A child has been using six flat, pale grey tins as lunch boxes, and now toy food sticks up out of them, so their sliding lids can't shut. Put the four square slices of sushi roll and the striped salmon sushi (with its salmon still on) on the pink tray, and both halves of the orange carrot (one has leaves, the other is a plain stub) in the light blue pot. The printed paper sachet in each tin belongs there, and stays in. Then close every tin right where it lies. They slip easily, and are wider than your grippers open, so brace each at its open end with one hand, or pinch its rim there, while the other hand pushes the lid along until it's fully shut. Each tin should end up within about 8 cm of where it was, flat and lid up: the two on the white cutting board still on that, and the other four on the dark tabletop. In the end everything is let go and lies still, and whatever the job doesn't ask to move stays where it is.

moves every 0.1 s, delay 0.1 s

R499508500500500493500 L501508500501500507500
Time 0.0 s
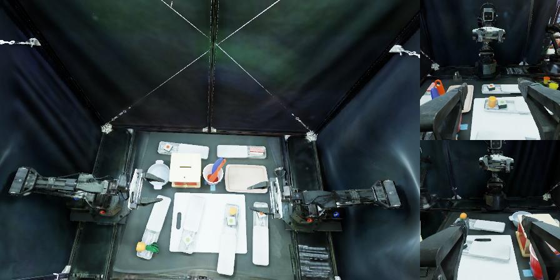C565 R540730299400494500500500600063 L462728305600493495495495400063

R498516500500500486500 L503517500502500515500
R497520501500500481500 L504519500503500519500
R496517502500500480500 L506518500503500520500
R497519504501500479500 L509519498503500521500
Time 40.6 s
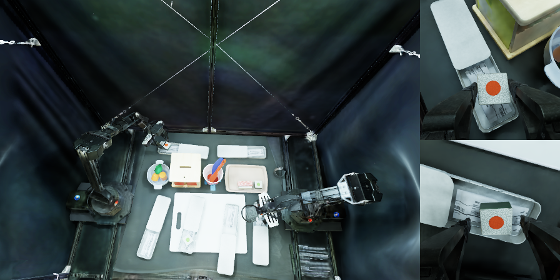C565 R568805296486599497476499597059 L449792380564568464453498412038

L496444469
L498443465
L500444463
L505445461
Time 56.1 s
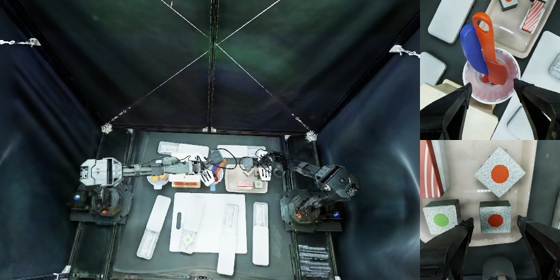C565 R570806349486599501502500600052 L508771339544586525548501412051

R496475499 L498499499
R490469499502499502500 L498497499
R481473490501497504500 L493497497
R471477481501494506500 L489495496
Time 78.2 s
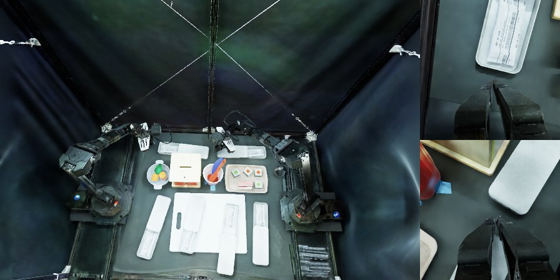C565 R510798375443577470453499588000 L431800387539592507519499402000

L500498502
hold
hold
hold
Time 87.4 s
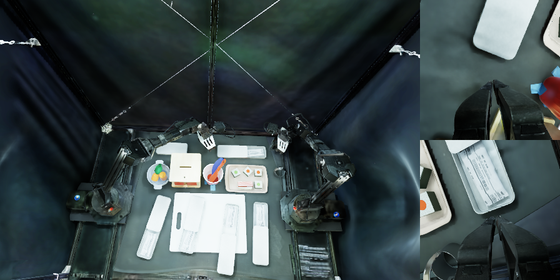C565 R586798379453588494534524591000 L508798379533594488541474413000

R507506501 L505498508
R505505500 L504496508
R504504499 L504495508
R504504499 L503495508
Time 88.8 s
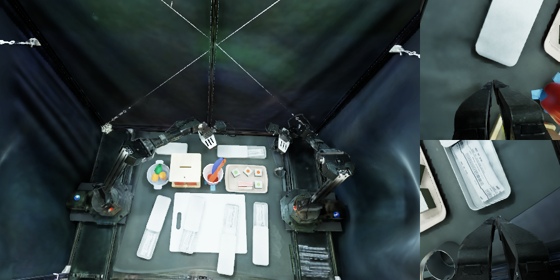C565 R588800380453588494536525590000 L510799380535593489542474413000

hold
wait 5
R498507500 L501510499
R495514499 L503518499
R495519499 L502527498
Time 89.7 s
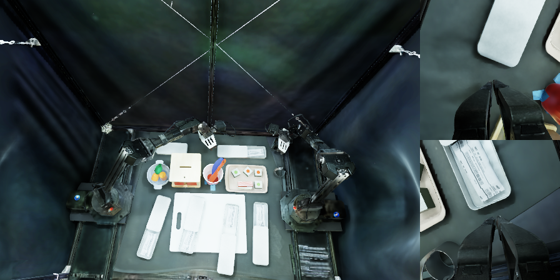C565 R588801380453588494536525590000 L510799381535593490542475413000

R495521499 L501533498
R495519499 L500531497
R496517498 L501527496
R497510499 L503518496
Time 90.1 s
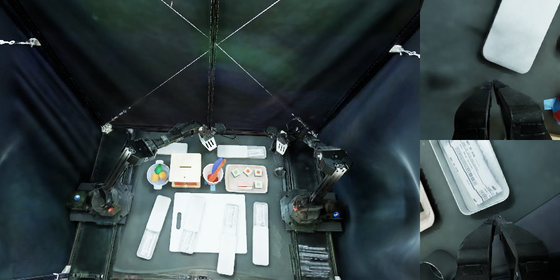C565 R588808380453588494537525590000 L510807381536593490542475413000

R496504498 L506512496499500500500
R496500499 L513507495500498498500
R497500498 L521503496501496496500
R497498499 L533500496503493494500
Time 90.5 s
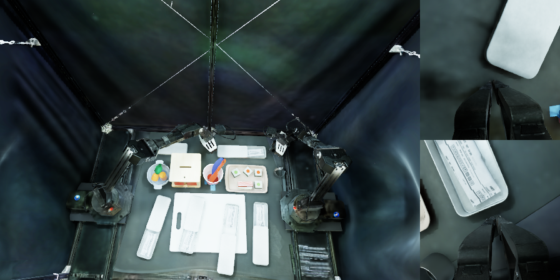C565 R588809380453588495537525590000 L512810382538592492545474414000

R497498499 L542499494504491493500
R497497499 L536499494504493494500
R497498499 L538499495505493494500
R497498499 L541499496505492493500
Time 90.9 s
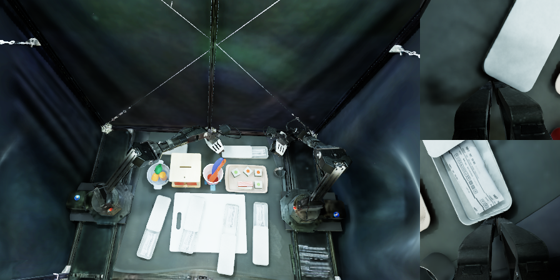C565 R588809380454588494537525590000 L523810381544590500553474419000

R497498499 L536499496505494494500
R497498499 L533499495505495494500
R497498499 L531499495504495495500
R497498500 L528499496504496495500
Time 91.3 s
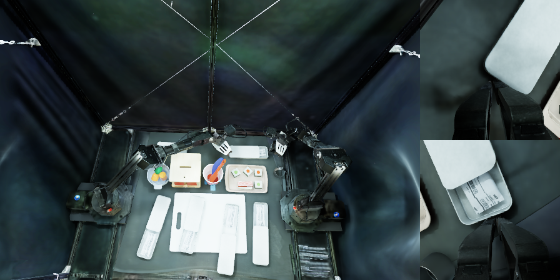C565 R587809379454588494536525590000 L533810381549586509559474424000

R498498500 L525498495504497496500
R498498500 L521498495503498497500
L517499494502499498500
L515497494502499498500
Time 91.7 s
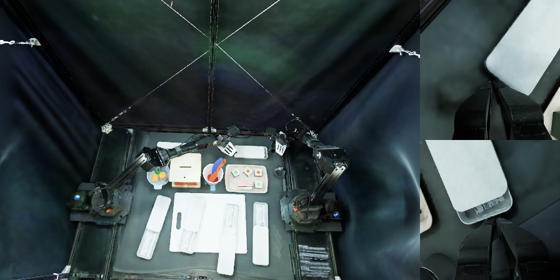C565 R587809379454588494536525590000 L538810381551585513562474425000

L514497494502499498500
L515496494502499497500
L515497495502499497500
L515496495502499497500
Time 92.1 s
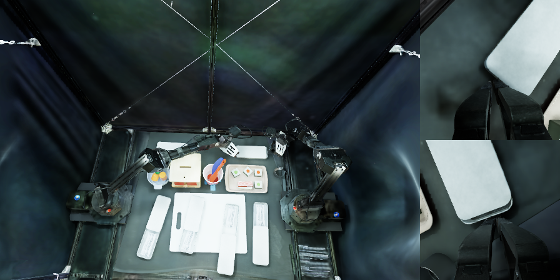C565 R587809379453588494536525590000 L541810381552584516564474427000

L513496493
L510496494
L510496491
L510496491
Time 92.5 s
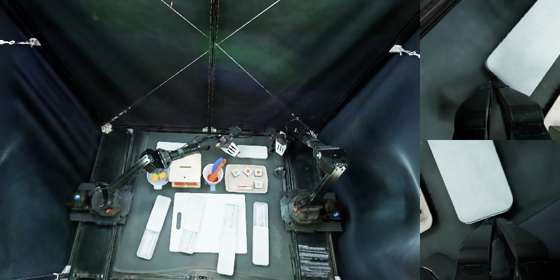C565 R587809379454588494536525590000 L542810382552583518565475428000

L509496492
L510496491
L509497491
L508497492
L507496491
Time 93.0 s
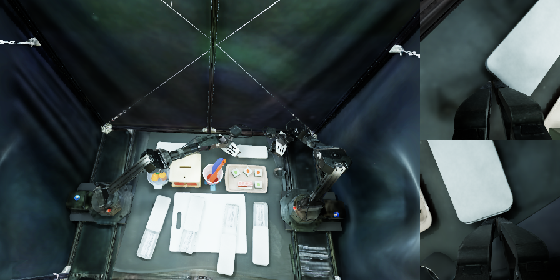C565 R587809379454588494536525590000 L542810383553583518565475428000

L507497490
R506496500 L497495495
R513491499 L486492500
R511478499 L488474500
R510468500 L491456503
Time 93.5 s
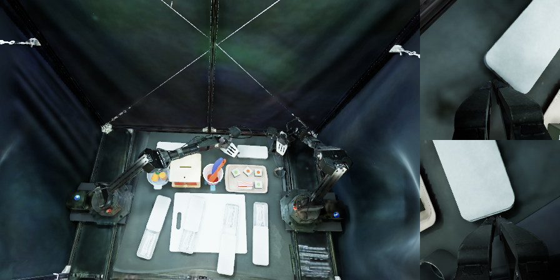C565 R588806378453588493536526590000 L541809381554583517563474427000

R499459487503497497500 L497443503500499499500
R492454478505493496500 L501436502500498497500
R483456464506489495500 L504436501500498495500
R479462455506488495500 L505438497501498495500
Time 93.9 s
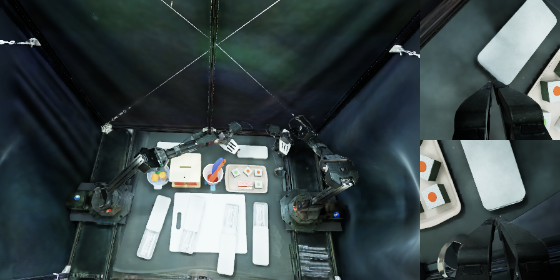C565 R586792373455589495533522592000 L541795380554583516564473428000

R483471458506489495500 L505447494501498495500
R487479461505491496500 L505453492501498496500
R490484465504492496500 L505459491500498496500
R494491477502495497500 L502468495500499497500
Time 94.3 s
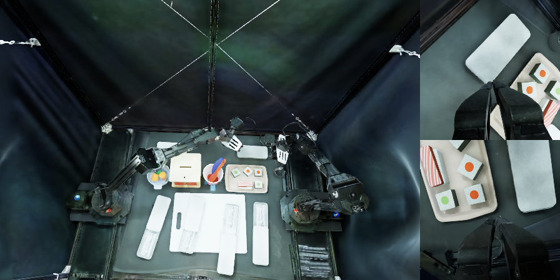C565 R579781358460591496522514597000 L543782377556581517565469430000

R495494476502495497500 L502469494501499497500
R495494472503495496500 L502468492501498497500
R492493465504493496500 L504463488501498496500
R494496474503494497500 L504469489501499496500
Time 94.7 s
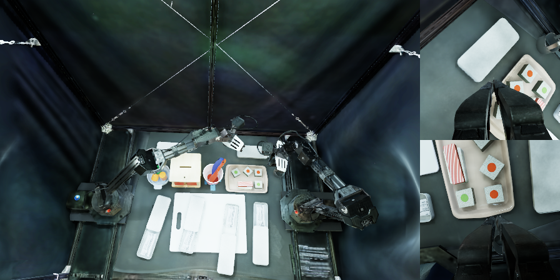C565 R575777348462593497515509598000 L544775374558580517565467432000

R496499474503494497500 L503469487501499496500
R497501471503495496500 L503471485501498497500
R495500464503493496500 L503468482501498497500
R496501474502494497500 L502474486
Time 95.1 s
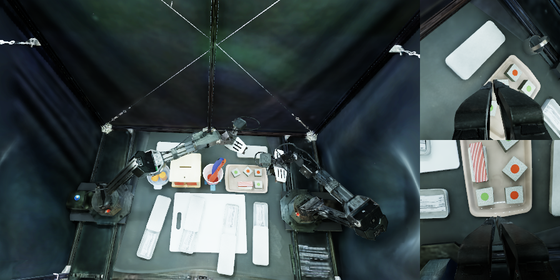C565 R572775334465594498507505600000 L546768367560578518566465433000

R497503475503495497500 L503475484501499498500
R498505471503496496500 L503473483501498497500
R496506464504494496500 L504472480502498496500
R497505474503494497500 L503476484502499497500
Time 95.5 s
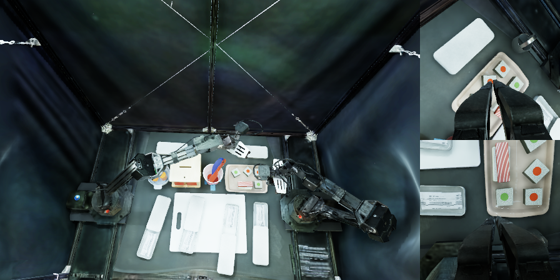C565 R571775324467594499503502600000 L548764361561577518566464434000

R498507475503495497500 L503481482
R499508473504496497500 L502484481501498498500
R496509465505493497500 L504481479501498497500
R497507475504494497500 L502484484
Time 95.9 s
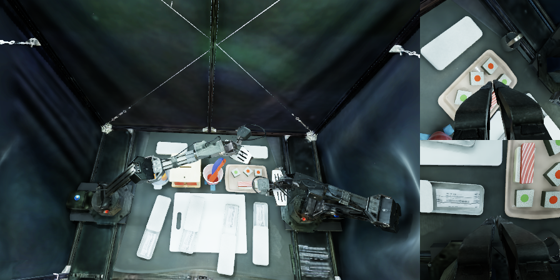C565 R570776312469595500497499600000 L550760353562576519566462435000

R497508476504495497500 L502488483
R496509473505497497500 L503488483501498498500
R495511464505494497500 L504488481501498497500
R496509474505493497500 L503489485
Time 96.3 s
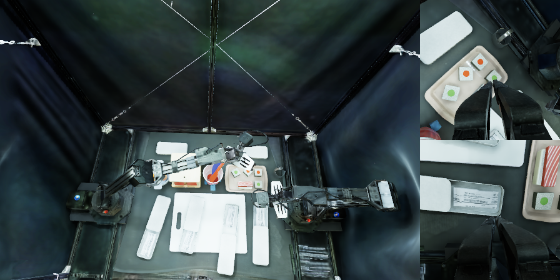C565 R569778298470595501491496600000 L553758344563575520566461436000

R496510476505494497500 L503493485
R494511474506496497500 L504499485501499499500
R493511464506493498500 L505503484500498498500
R492507474505494499500 L504503488
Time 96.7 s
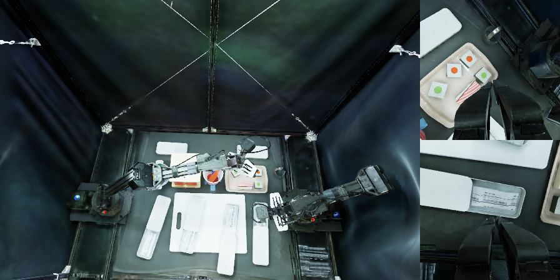C565 R569782288474597503485493599000 L555757337565573520566459437000

R490505473505495500500 L504510488
R488507470505496500500 L505515490501499500500
R487508461506493500500 L507521488501499500500
R489506471505495500500 L505520492
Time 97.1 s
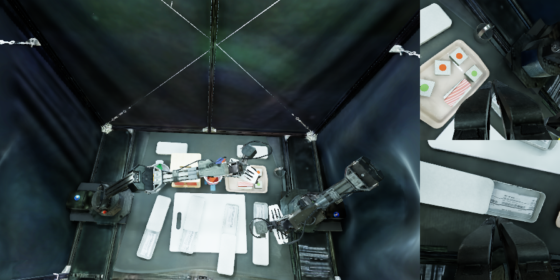C565 R568784279475597505480490598000 L557758332567571520565457437000

R489506471504495500500 L505524491501500501500
R487507467504495500500 L506526492500499500500
R487508460505494501500 L508531491
R488506469504495501500 L506526494
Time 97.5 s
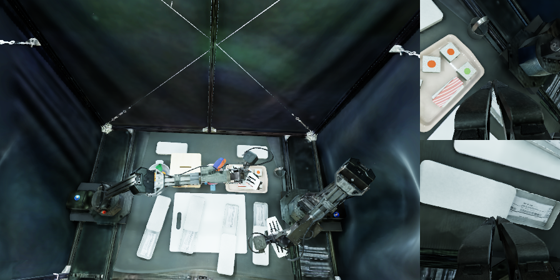C565 R567787268477597508475486596000 L560764327569570520564455438000

R488507469504495501500 L506528494501500501500
R486508466504495501500 L508529494501500499500
R487510459505494501500 L509533493
R488507469504495501500 L506529496
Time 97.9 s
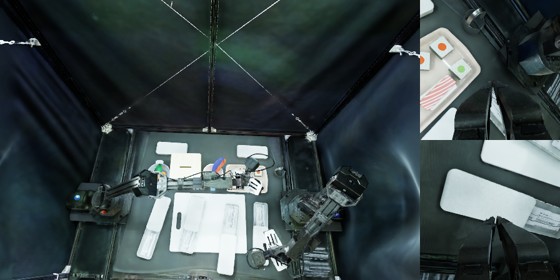C565 R565790256477597511469482594000 L563771323570569520563453438000

R488508469504495501500 L506532496500500501500
R486509466504496501500 L508534498
R487510461504495501500 L510537497500500499500
R488509470504496501500 L507529497
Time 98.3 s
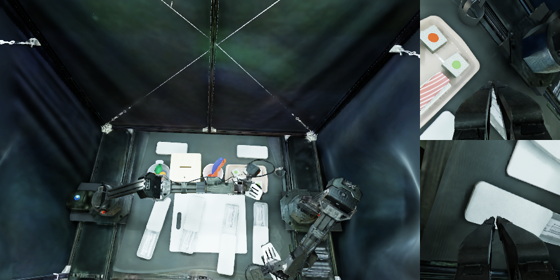C565 R563793245478597513464479591000 L566782320570568519563452439000

R489509477503496501500 L506522499
R489509480502497501500 L505522500
R490509482502497502500 L505521501501500500500
R491508484502498502500 L504517502
